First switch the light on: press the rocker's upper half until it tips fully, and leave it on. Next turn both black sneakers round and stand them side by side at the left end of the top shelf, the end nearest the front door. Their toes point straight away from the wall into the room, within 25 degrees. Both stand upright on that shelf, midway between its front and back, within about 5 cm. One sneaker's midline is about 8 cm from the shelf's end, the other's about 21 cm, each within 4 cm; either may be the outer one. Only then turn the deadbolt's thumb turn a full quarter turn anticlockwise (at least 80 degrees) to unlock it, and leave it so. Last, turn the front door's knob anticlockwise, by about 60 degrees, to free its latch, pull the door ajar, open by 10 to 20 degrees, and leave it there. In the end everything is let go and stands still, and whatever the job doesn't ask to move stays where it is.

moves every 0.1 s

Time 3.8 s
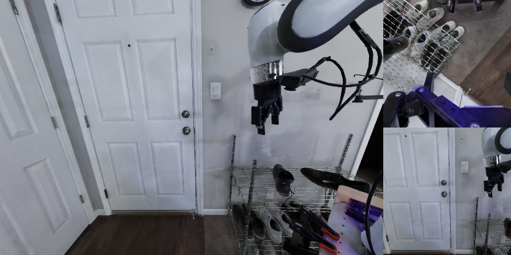C515 R569535354522597508418523448088e647448275

R499497507502500501460
R498494513503501502460
R496485533508501505460
R495477552513502508460
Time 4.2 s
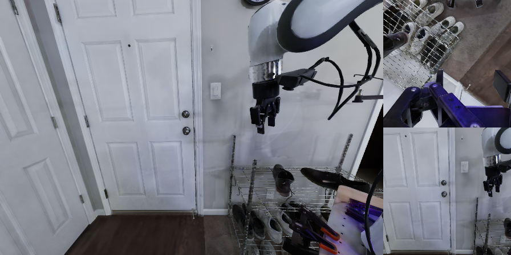C515 R568533358519598511417522449060e647448275

R495468571517503510460
R495463581520504512460
R494460586521504512460
R493460587521503512463
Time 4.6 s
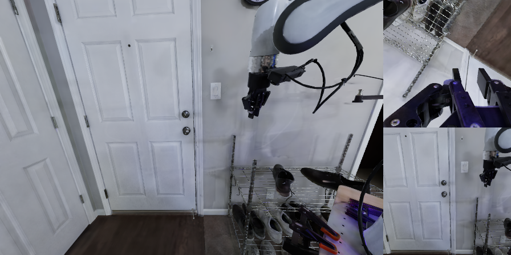C515 R566523381507595530412520456022e645447275

R492461588521503512473
R492462588521503512483
R492462589521504512492
R491462589521504512500
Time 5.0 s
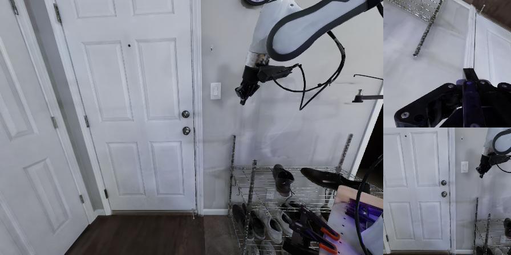C515 R563511406495586551409517463000e640446279

R490462589521505512500
R490462590520505512500
R489462590520504513500
R489461591521504513500
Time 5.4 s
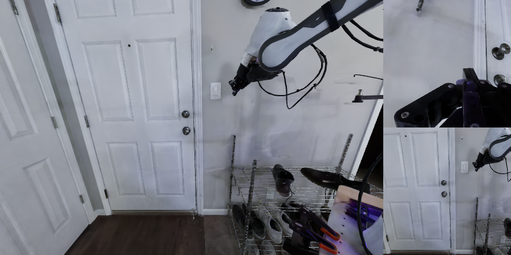C515 R561500431487572569405511470000e633443290

R489461591521504513500
R488462591521504513500
R486464585519504513500
R486466581518503513500
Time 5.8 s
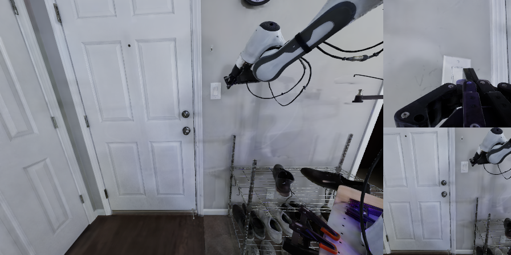C515 R559489455482553583403506476000e627443305

R487472564513502511500
R489477549510501509500
R491484531506500506500
R493488517504500503500
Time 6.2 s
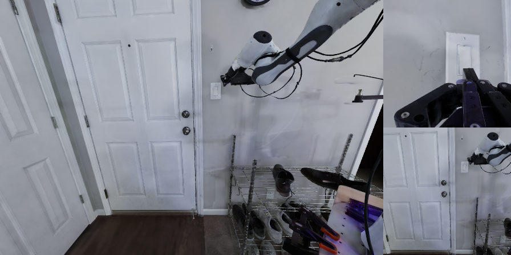C515 R557485468480544588403501477000e626444317

R495491509502500502500
R497492505
R499493503
R500494503
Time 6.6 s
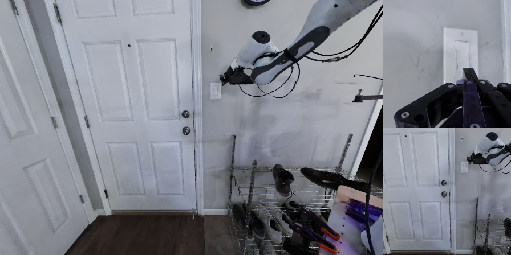C515 R556483469479543588403500477000e626444319

R501496503
R501498502
hold
hold
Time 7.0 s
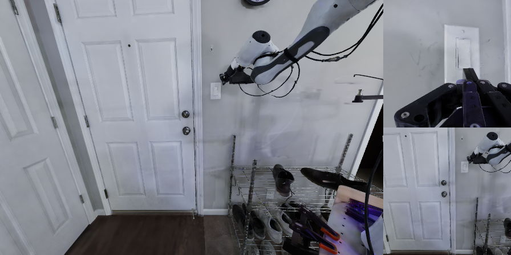C515 R556483470480542588403500478000e626444319

hold
hold
R496505513
R492510527
R492512529
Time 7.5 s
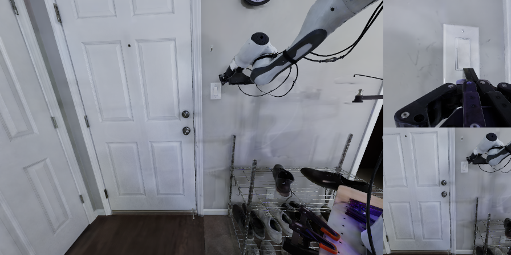C515 R555484473479542588403500477000e626445322

R490515536
R489514537
R488512536
R489508526
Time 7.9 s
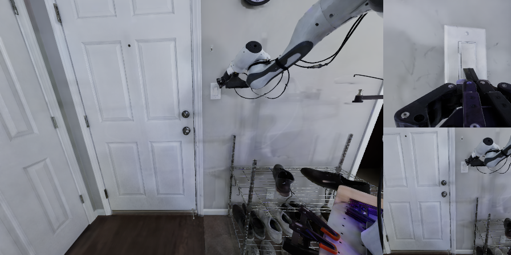C515 R553488482478542588403499477000e626448333

R489507522
R489505518
R490505516
R491505514
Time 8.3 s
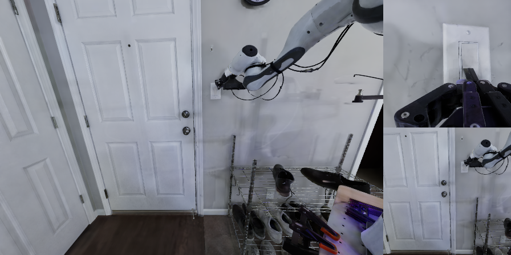C515 R551489488478542588403499476000e626451339

R492506513
R493506511
R493505511
R493505510
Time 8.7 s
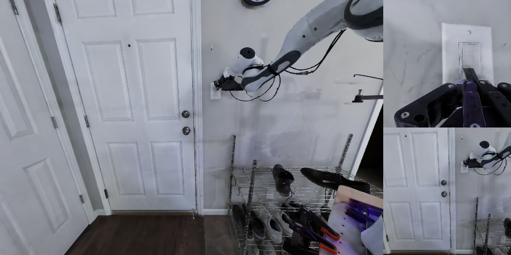C515 R550490491478542588403498477000e626453342

R493505509
R494504506
R495503503
R500500500500500500500
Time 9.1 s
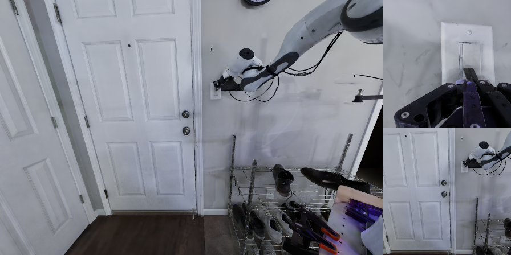C515 R550491492478542588403498477000e625454343

hold
hold
hold
R502497494
R503494488
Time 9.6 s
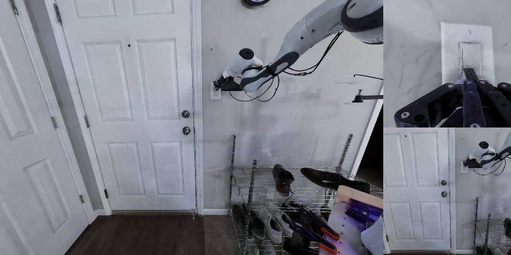C515 R550491492478542588403497477000e625453343

R510488469500504500500
R517483450499509501500
R528486433498521501500
R541491422497534501500
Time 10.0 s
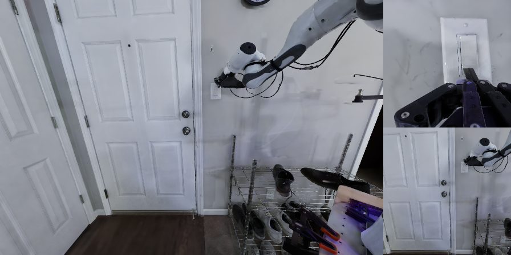C515 R553486484485541590401494487000e625450334

R546500423496542501500
R547505427497545501500
R546512437497546502500
R545517446496546504500
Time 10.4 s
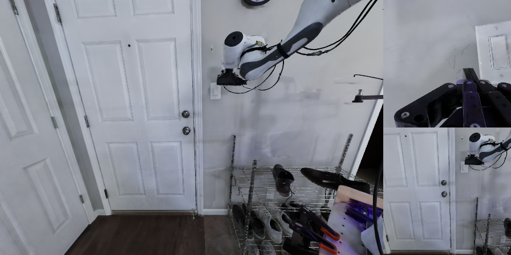C515 R564485467525543587405492531000e622445319

R542521452495546505500
R538521457495545506500
R532520461494544506500
R527521465494544507500
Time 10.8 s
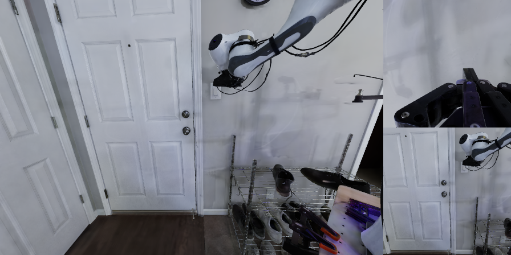C515 R577487455560545567430487571000e619446322

R524523466493544507500
R521525467492545508500
R517525468492542508500
R514524469492539508500
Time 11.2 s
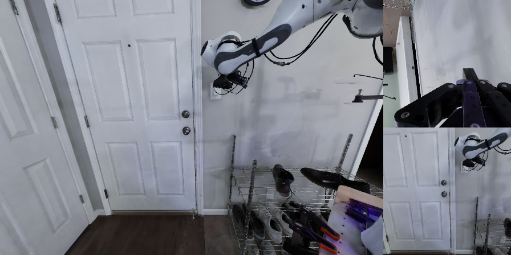C515 R586491447578549539464485592000e615451334

R508520475493530506500
R502516479493522505500
R496511483494513504500
R492508485494507503500
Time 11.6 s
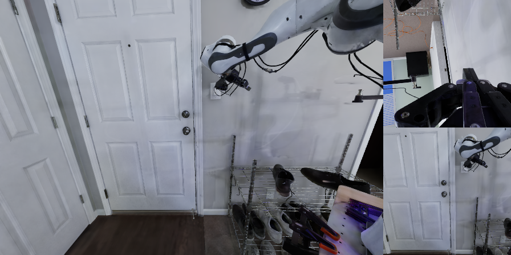C515 R591494444583553516490486598000e611457343

R491506485495504502500
R491505485495503502500
R492505486495502502500
R493505486495502501500
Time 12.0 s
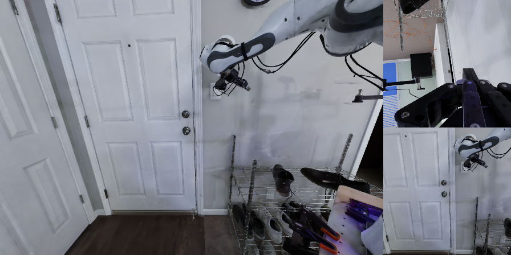C515 R590495442583555514492487599000e610458344

R495504489496501501500
R497503494497500500500
R499502497
R501500500
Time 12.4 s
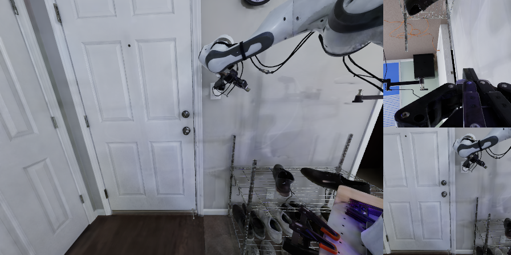C515 R588496440583555512493489599000e609458344

hold
hold
hold
hold
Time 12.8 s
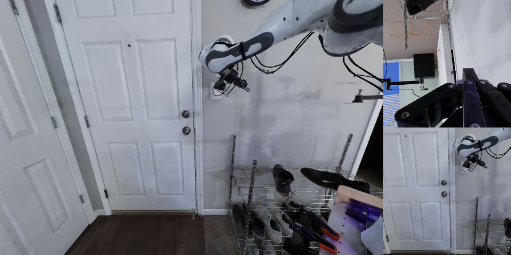C515 R589496440583555512493490599000e609458344

hold
hold
R504507499500501501540
R508514498500502503540
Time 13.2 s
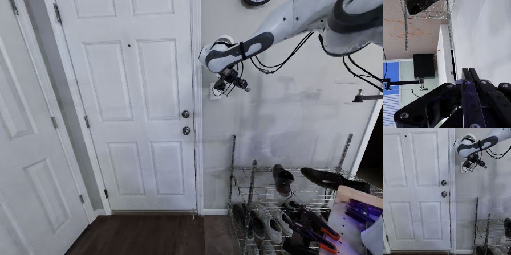C515 R589496440582556511493491599007e609458344

R519535495500506507540
R529553494501509510540
R541572492503512513540
R549582488503514515538
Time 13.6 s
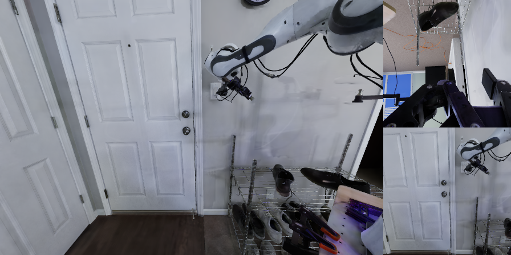C515 R595512439576565501503494600043e613457345

R554586483504515516529
R555587479504515516520
R554587476505515516511
R552587473505516516500
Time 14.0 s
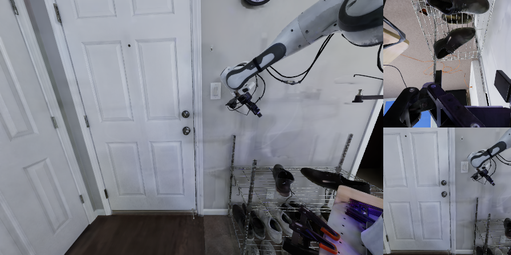C515 R609539438563577490519497598068e622454343

R551587472504516517500
R550587472504516517500
R549586473504517517500
R547586474504517517500
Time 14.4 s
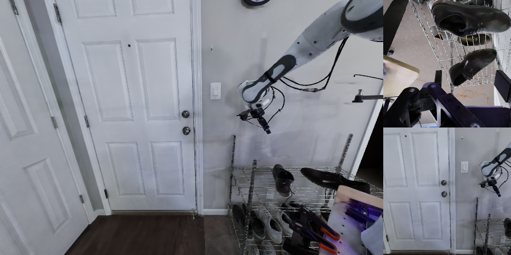C515 R625566433546587482534502594068e628454344

R545586475503518517500
R543588476503517518500
R538584479502516517500
R535580481501514516500
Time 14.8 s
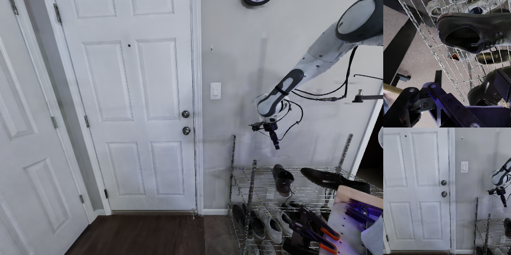C515 R639591428527593476549508587068e636457349

R524561485501511513500
R515544489502508510500
R505524493502504507500
R498510494502502504500
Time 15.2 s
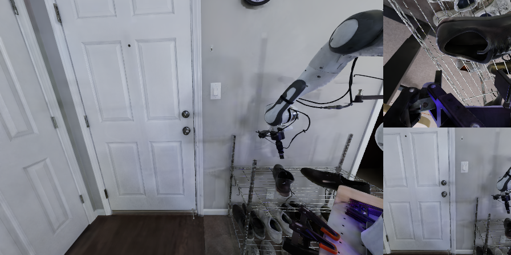C515 R646605426517595474555513583068e641461355

R495502495502501503500
R495500495502501502500
R495500495
R496500495
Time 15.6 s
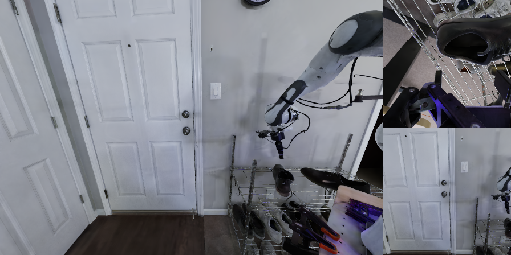C515 R645605426516595474555513582068e641461355

R496500494
R497499493
R499498494
R500497496
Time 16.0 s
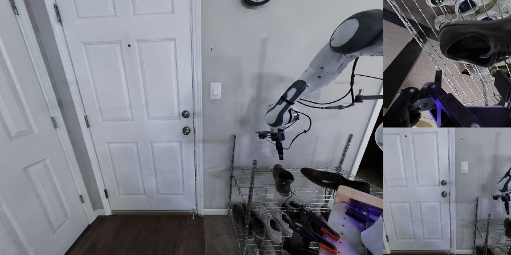C515 R644606425515596475555513582068e641461354

R501497498
R501498500
hold
hold
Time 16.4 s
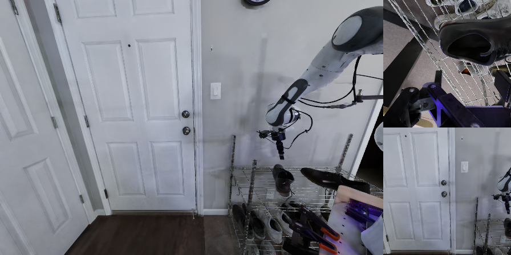C515 R645605425515596475555512582068e641460353

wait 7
R499505498
R498510496
R496522488
R494533483
R495545477
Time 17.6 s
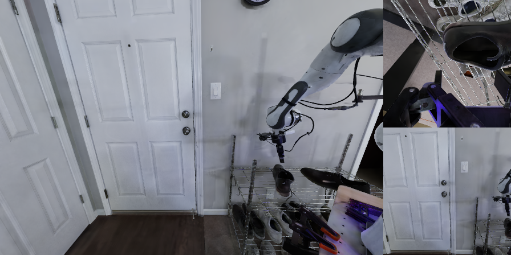C515 R643610421513596475555514583068e641462355

R496553474
R502556477
R506557480501500496500
R508553486501500496500
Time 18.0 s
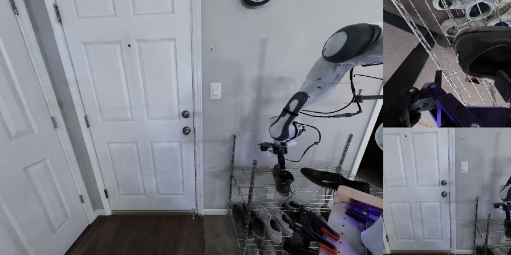C515 R642625413512596474555515582068e642467360

R510549490501500496500
R510542493501500496500
R510538495501500496500
R510533498501500496500
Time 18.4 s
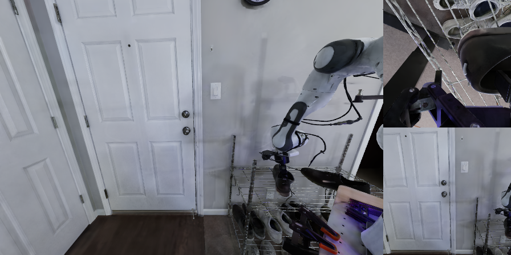C515 R643636409511596474555516582068e643473366

R510530500501500495500
R509524503501500495500
R508519504501499495500
R507513506501499495500
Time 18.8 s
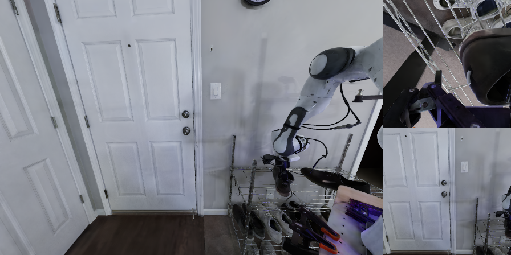C515 R644643407511596474555516582068e643478369

R506508507501499495500
R506506507501499496500
R506505507501499496500
R506504507501499496460e489505504
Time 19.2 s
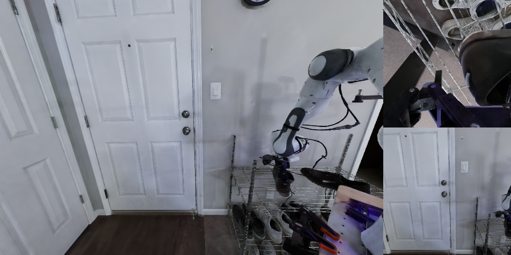C515 R644644408512596474555515582067e642479370

R506504506501499496460e489504504
R504502505501499496460
R503500504501500497460
R503499503501501498460
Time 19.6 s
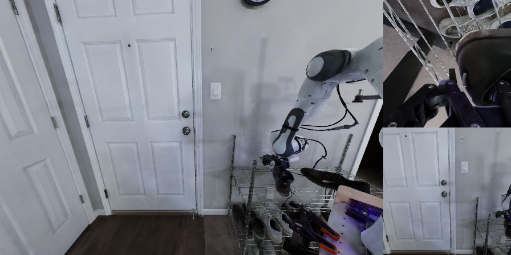C515 R644644408513596475554514583031e641479370

R503497503501501498464
R503494503501501498473
R502491502500500498480
R502483502500500498481
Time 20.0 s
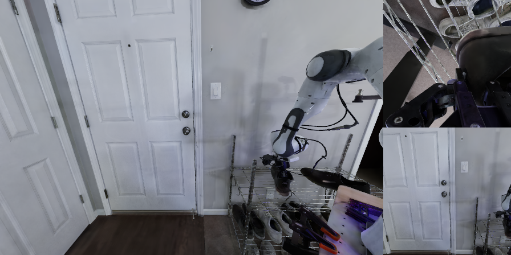C515 R645644408514596475555514583019e641479370

R502475502500500498481
R502466502
R502459500
R501461497
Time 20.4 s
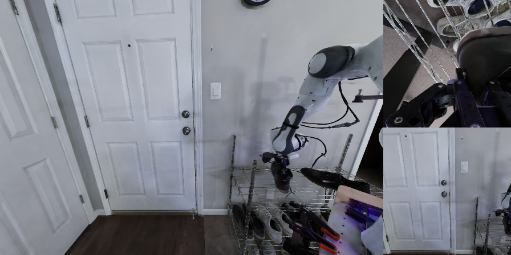C515 R645639411515596476555512583019e640476368

R500466494
R500474493
R500481492
R500485493
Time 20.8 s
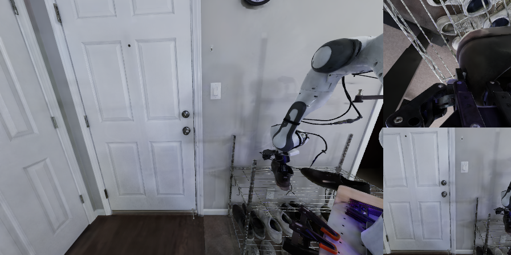C515 R645635410515596476555512583019e640472365

R500487494
R500487495
R500487495
R500488496
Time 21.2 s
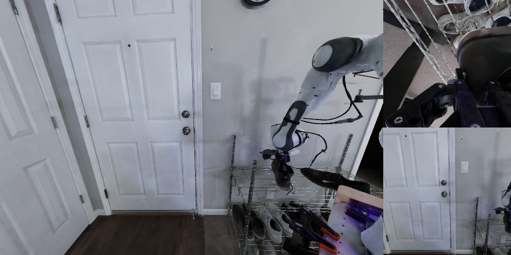C515 R645634410515596475555512583019e640471365

R500491497
R501494498
R501498499
hold
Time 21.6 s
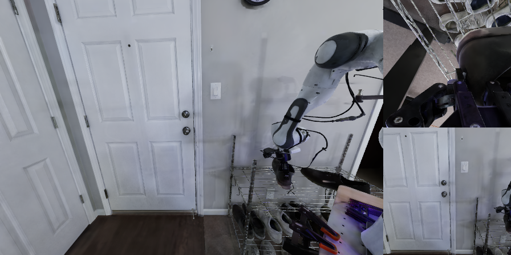C515 R645631409515596475555513583019e640469363

R500503501
R499503501
R499503502
R499503502
R500503501
R500503501
R500503501
R500503501
R501497501500497500490
R501492501500493500490
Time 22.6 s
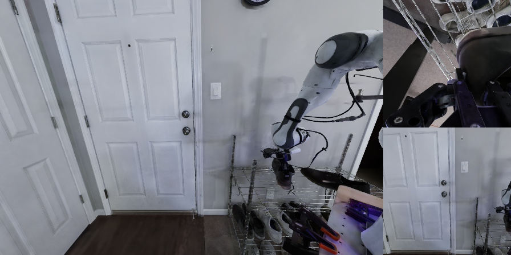C515 R645631408515596475554513583019e640469363

R503488500500480500490
R505484499501469500490
R507482500501457499490
R507482500502450499490
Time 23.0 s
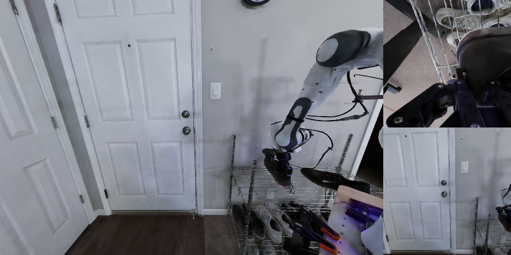C515 R647629409522595479526515595019e640468362

R507484505502447500490
R507486509502445500490
R507488517502444500490
R506489524502444500490
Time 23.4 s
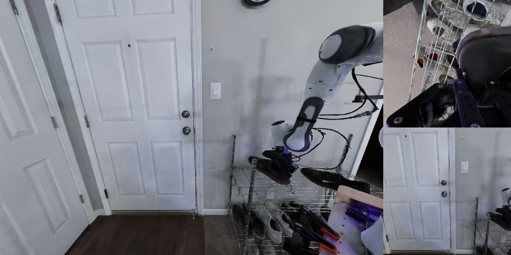C515 R649627413529596493472515595019e640466360

R504490531501444500490
R503490536501443500490e496501501
R502491544502443500490e498505505
R501493550502443500490
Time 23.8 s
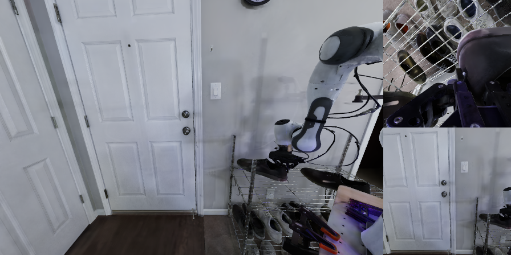C515 R650625422528596509426515565019e641466360

R498497553502443500490
R496501555501443500490
R494504556501443500490
R492506557501443501490
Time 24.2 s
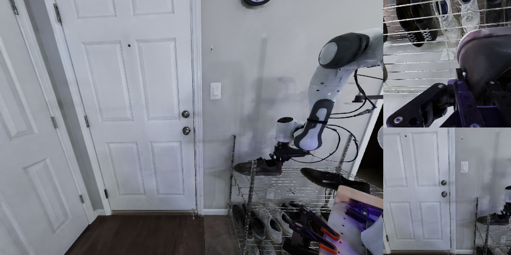C515 R650623437520595522403517515018e645469362

R486507558501443502490
R482508555501445502490
R483507543501459503490
R476508542501459503490
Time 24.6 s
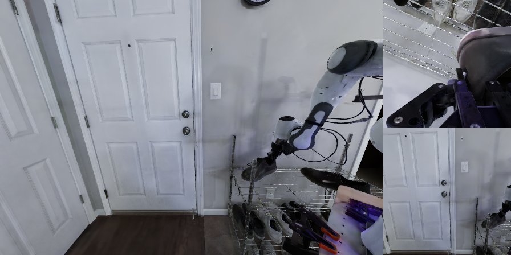C515 R647623451507596529408517465018e657476364

R471508541501457502490
R474508533500466502490
R463509533500463502490
R452511533500457502490
